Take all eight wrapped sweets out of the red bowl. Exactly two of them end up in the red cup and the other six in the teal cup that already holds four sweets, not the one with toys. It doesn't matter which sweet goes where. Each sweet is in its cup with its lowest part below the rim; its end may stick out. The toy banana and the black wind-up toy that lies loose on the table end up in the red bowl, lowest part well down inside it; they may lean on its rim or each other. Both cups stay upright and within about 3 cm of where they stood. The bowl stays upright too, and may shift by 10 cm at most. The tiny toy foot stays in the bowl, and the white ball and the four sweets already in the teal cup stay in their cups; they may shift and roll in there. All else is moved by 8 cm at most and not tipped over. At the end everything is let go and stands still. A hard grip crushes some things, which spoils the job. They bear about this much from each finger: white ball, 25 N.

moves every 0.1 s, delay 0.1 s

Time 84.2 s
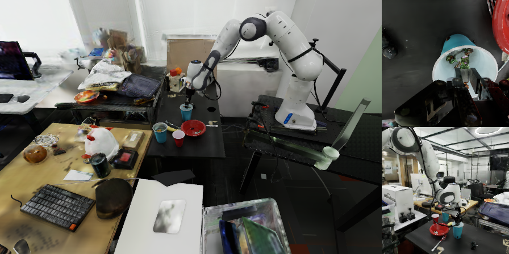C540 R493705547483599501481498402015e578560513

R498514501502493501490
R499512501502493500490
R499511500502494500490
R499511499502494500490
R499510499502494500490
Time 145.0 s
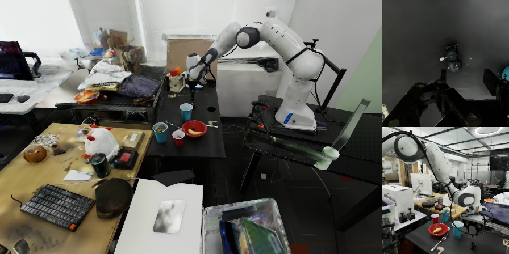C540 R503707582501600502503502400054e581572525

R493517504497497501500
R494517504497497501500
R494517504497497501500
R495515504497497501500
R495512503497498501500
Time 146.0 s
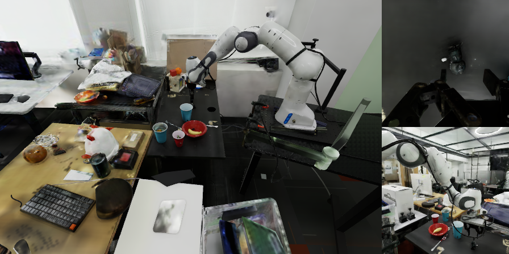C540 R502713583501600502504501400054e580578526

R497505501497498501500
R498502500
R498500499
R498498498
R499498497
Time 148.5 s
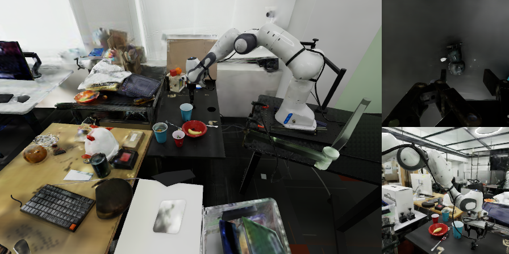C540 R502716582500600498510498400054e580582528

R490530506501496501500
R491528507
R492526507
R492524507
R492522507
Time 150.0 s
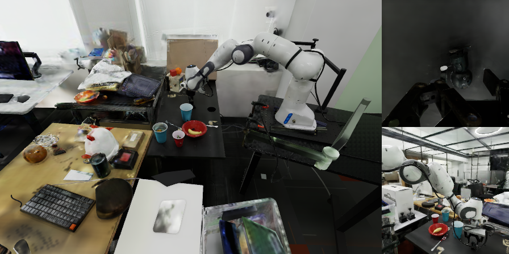C540 R501729583500600498513498401054e579596528

R495507505501499500460
R495504505501499501460
R495500505501499501460
R496498504501499501460
R497497502500500500467
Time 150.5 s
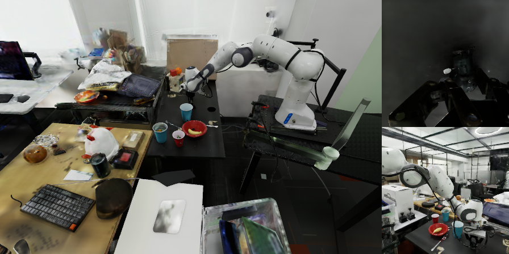C540 R500732583500600499514499401032e579599528

R500498501500500500469
R501499500499500500469
R502499500499500500469
R502500499
hold
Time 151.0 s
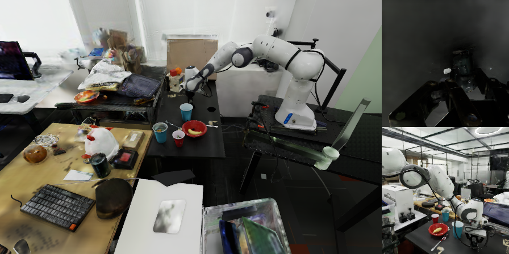C540 R499731584500600499514499401031e580599528

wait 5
R501486500
R501473500
R501450500500503500490
R503432498500506500490
R506419495500509499490
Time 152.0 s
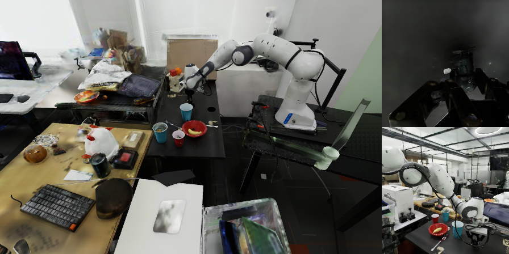C540 R497723585498600500514500401031e580593528

R509414492499512498490
R514419477499513498490
R517425463498514498490
R519446450498513498490
R520462442498513498490
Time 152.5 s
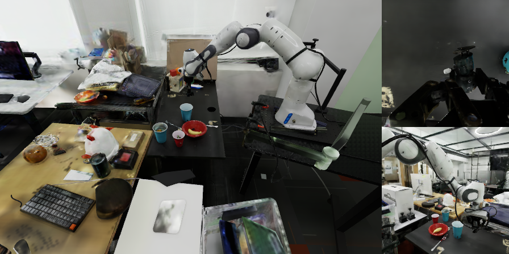C540 R496696581499600500504500400031e581571525

R520475441499512499490
R519486443500512500490
R519491446501512501490
R518494449501513501490
R517495450501513501490
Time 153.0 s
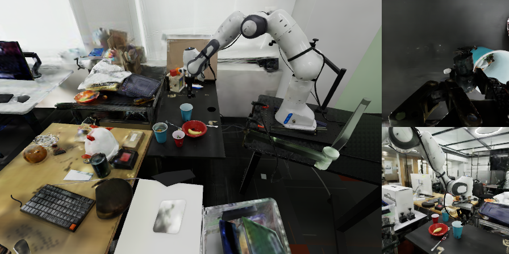C540 R499692562501600498496498400031e582557517

R516494451501513501490
R514494451501512502490
R514494452501512502490
R514494452501513502490
R514494453501513502490
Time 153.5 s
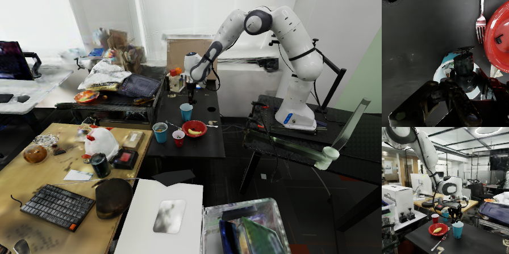C540 R501694543501600498488498401031e581551509

R513496454501513502490
R513499454502513502490
R513502455502513502490
R512510460501513502490
R511517464501513502490
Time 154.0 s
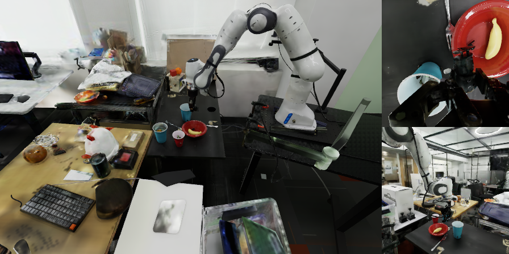C540 R504696524501600498479499402031e580548501

R510521471501512502490
R507518483502510502490
R504521492502510502490
R502522499502510502490
R501522502501509502490
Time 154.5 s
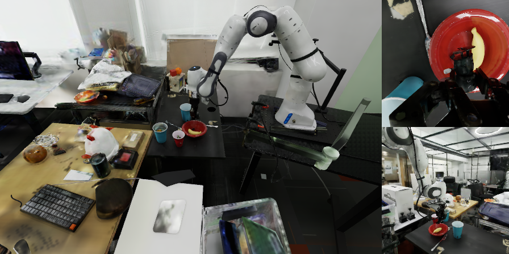C540 R507704513502600498471499404031e577550496

R499521504501508502490
R497518504501508503490
R495514504501508503490
R495512504501508503490
R494511503501507502490
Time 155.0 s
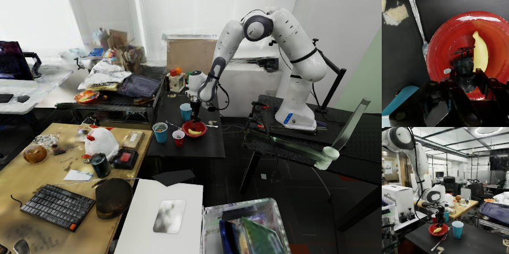C540 R508710512502600498469499405031e575554496

R494511503501507502490
R494511503502507502490
R495509503502507503490
R495506503502506503490
R495503504501506502490
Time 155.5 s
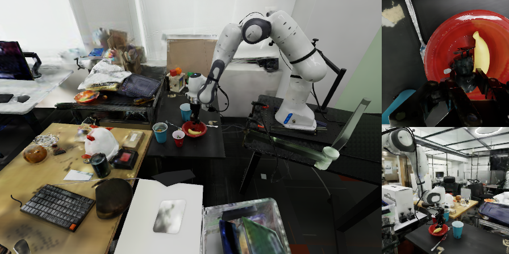C540 R508713512502600498467499406031e573556496

R495501505501506502490
R495501506501506502490
R496501505501505502490
R497501505502504502490
R498501503501503501490
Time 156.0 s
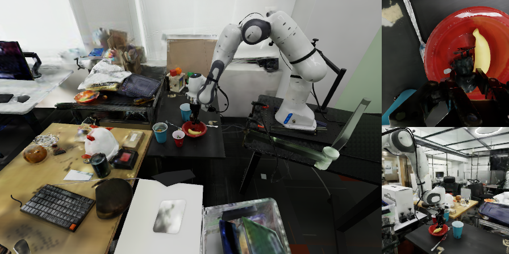C540 R507713513500600498464499407031e573557496

hold
hold
hold
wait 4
R501508498500505500490
R501516496500512500490
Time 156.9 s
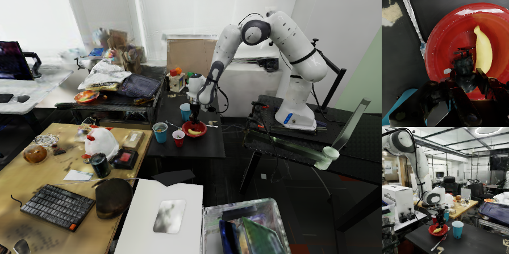C540 R507713513500600499462499408031e572558495

R501522496500514500490
R500524496501513500490
R499522498501510500490
R498519499501506500490
R497515500500503500490
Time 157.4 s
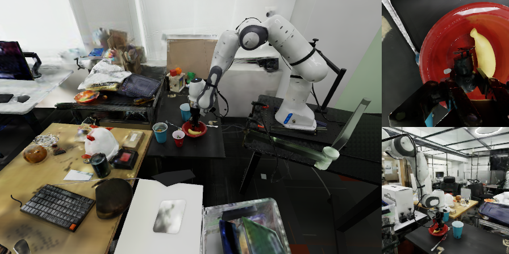C540 R508720512500600499449499414031e570562493

R497512501
R498511501
R498511501
R499510501
R499508501
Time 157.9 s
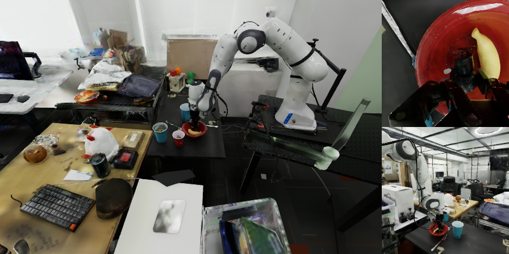C540 R507725512500600500448500415031e569566493

R499505501
R499502501
hold
hold
R499500500500501501514
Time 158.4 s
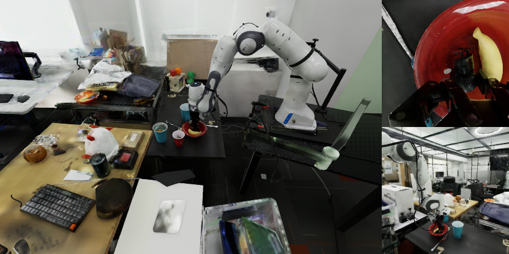C540 R507726512500600500448500415031e568567493

R500500500500501500509
R500500500500500500509
hold
R501480499
R501461499
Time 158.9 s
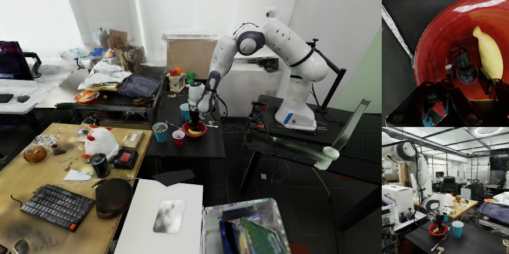C540 R507726512499600500447500415039e569566493

R501441499500500500540
R505426498499500499540
R511419497499500497540
R516417495499500497533
R518439494500499496524
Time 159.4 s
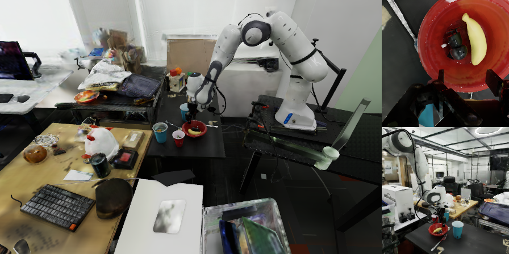C540 R502706514496600500446498416069e574555492

R520461493500499496516
R520481494500499496507
R518492495500499496500
R516496497501499496500
R513495497501499497500
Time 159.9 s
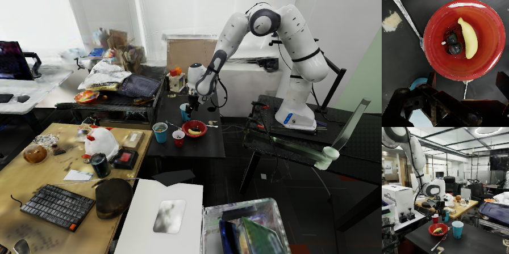C540 R504698513497600499446498416084e579546491

R510494497
R506493498
R503494499
R501496501
hold
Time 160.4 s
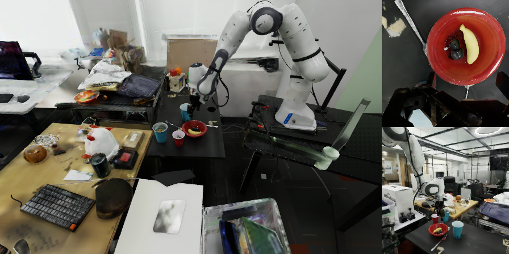C540 R507696512499600500447500415084e580544490

hold
R499503500
R499503500
R499502500
R498502500
R498502500
R498502500
R498502500
R498502500
R498502500
R498502500
R498502500
R498502500
R498501500
R497501500
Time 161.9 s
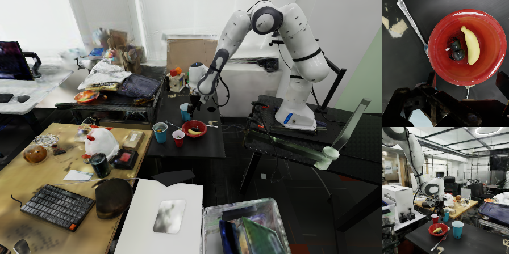C540 R507696512500600500447500415084e580544490

R497500500
R498500500
hold
hold
hold
hold
